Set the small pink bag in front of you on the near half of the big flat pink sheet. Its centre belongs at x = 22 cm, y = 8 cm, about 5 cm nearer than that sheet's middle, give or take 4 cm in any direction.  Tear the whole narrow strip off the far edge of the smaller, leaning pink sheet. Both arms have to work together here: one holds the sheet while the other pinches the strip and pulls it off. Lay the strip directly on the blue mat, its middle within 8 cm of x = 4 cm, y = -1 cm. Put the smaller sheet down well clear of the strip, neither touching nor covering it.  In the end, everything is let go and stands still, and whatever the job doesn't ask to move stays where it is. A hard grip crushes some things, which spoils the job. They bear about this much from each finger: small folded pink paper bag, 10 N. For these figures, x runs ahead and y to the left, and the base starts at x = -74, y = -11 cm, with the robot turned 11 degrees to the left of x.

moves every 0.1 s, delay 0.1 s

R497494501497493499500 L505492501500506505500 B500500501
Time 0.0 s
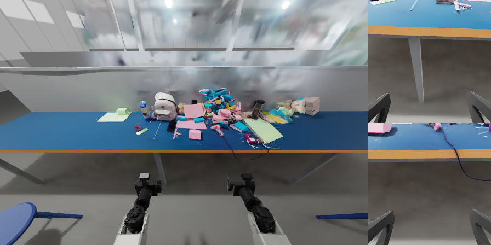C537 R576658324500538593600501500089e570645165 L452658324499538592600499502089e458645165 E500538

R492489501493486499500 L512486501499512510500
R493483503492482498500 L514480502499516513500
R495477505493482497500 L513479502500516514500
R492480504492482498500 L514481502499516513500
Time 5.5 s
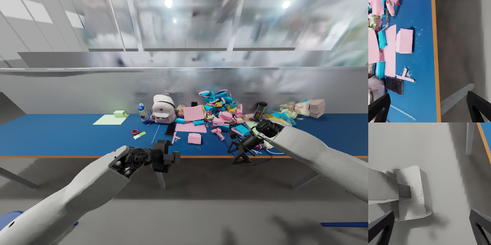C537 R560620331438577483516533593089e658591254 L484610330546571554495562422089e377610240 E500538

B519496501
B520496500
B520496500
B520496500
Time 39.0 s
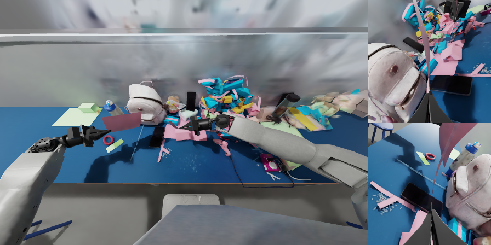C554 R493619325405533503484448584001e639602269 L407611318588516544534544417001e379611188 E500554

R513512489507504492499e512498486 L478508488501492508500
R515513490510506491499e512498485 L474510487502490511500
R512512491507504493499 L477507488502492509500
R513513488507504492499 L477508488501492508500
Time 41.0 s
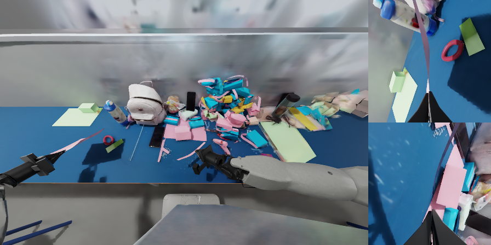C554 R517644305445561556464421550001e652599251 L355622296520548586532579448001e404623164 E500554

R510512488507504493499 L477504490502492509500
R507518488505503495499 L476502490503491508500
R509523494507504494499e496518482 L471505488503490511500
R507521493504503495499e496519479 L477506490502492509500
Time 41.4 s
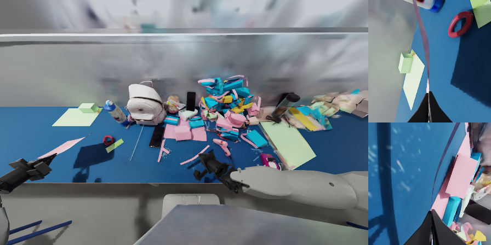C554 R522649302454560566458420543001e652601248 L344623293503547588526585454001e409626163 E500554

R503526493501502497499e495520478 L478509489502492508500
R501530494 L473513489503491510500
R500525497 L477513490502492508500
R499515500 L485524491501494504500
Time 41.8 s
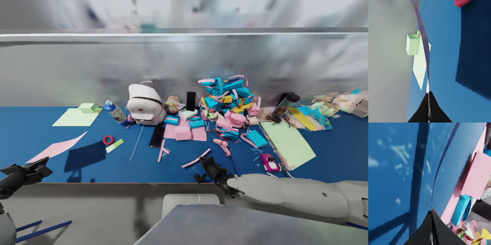C554 R524659300459560569456421543001e651607241 L335626289487543589518590460001e414629163 E500554

R498509501e497510487 L489531495501496504500
R498506500e497511485 L492527497501497503500
R500506497 L498533498
R500507493 L500534499
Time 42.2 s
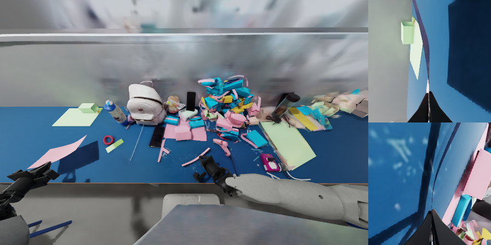C554 R523661302459558570457420541001e650610238 L330636287479541589516591462001e419632164 E500554

R500503498 L500526500
R500502499499500500514e498506489 L500526499500500499514
R500503498499500500508e498507486 L500526499500500500509
R500504496499500500505 L500525501500500500520
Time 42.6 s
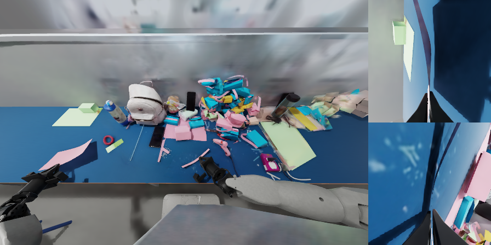C554 R524661301459559570457420542006e650611236 L330646287479541589516591462005e421634165 E500554

R499502497 L500525500500500499513e501500499
R502501495 L504517493501500499515e505498493
R505501490e503502481 L506512484500500500508
R509499488e506500477 L510501474499500501511
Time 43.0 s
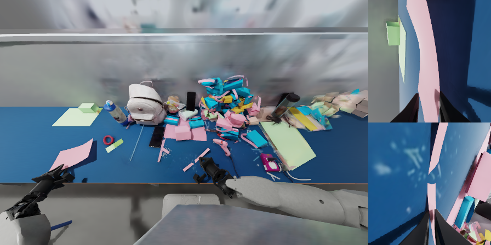C554 R523662300458558570457420542006e650612234 L331655286480540589517591463025e423634164 E500554

R511500484 L513491467499499500507
R509499491 L510490478500500500505
R510493500 L508484483500500500518
R511486503e507494488 L508475484500500500518
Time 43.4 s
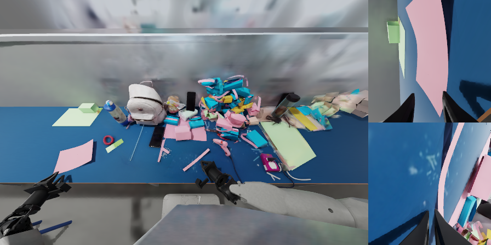C554 R525662295458560568457421543006e652611228 L334652276479541589517591462036e428632156 E500554

R514483503e509492486 L510469482500500500511
R511487502 L505476485e511499493
R512487499501500499514 L503494492e511506503
R514482502501500500514 L503501500
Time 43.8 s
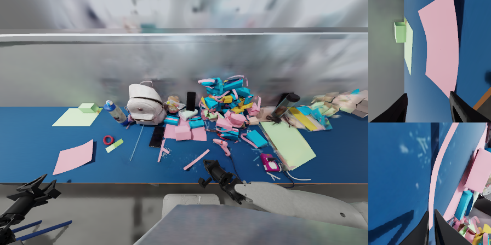C554 R529657295458560568457421543009e655608225 L336641270479541589515591462049e430630152 E500554

R515479504502500500509 L503502503
R514482506502501499526e509489490
R510485504502500499525e506493489
R508488501501500500514 Le504505506
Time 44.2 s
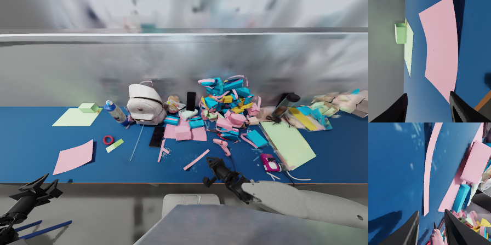C554 R534651296459560568457421543036e658603224 L338642271479540589516591463049e432632154 E500554

R506492498 Le504505506
R508491503
R507489505
R507489504
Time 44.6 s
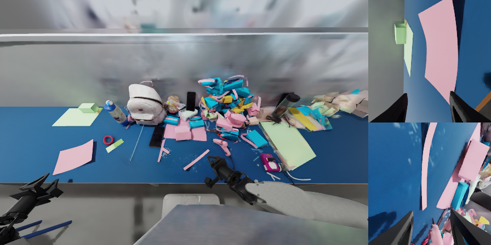C554 R535649294458561567457421544044e660601222 L338642271480541589516591462049e433633155 E500554

R506490504
R505493505e502499493
R503495504e500501493
R502497501
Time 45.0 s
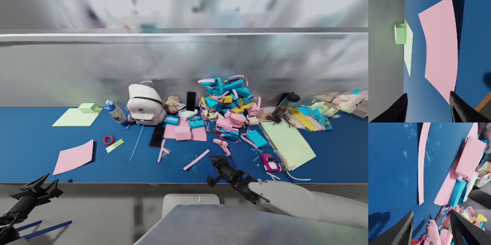C554 R537647296458560568457421543044e661599221 L338642271480541589516591462049e433633155 E500554

hold
R501496503
R501498502
R501498502
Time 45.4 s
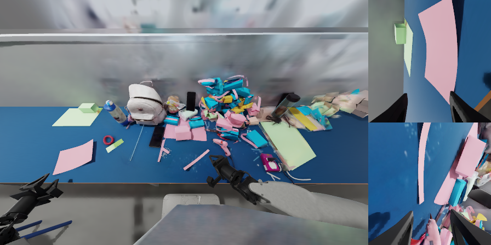C554 R537647295458560568457421543044e661599220 L338642271480541589516591462049e433633155 E500554

hold
hold
hold
hold
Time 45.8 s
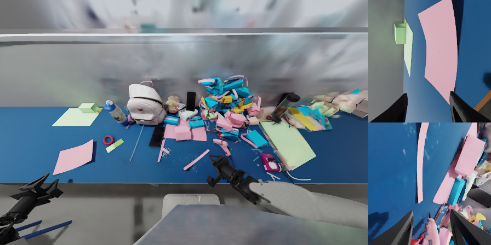C554 R537647295458560568457421543044e661599220 L338642271480541589516591462049e433633155 E500554

hold
hold
hold
hold
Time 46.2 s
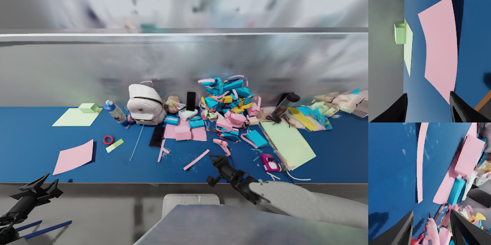C554 R537646295458560568457421543044e661599220 L338642271480541589516591462049e433633155 E500554

hold
hold
hold
hold
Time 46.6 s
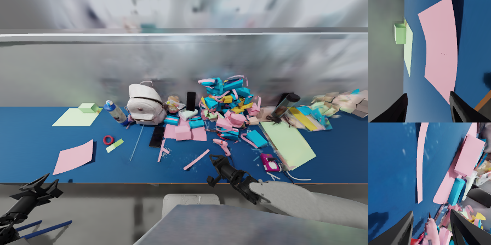C554 R537646295458560568457421543044e661599220 L338642271480541589516591462049e433633155 E500554

hold
hold
hold
hold
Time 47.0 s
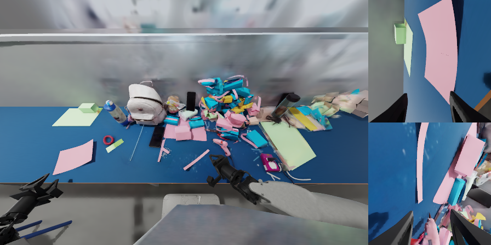C554 R537646295458560568457421543044e661599220 L338642271480541589516591462049e433633155 E500554

done
